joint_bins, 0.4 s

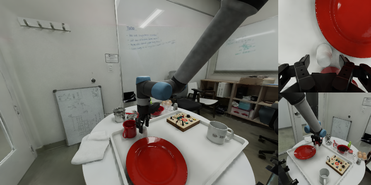R joints -175 -42 97 -144 -90 157, 626 192 76, -1 0 -100, -48 88 0, 64. Camera 225 436 416, 85 -46 -25, -48 -88 -3

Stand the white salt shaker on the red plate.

128 133 127 124 128 128 191
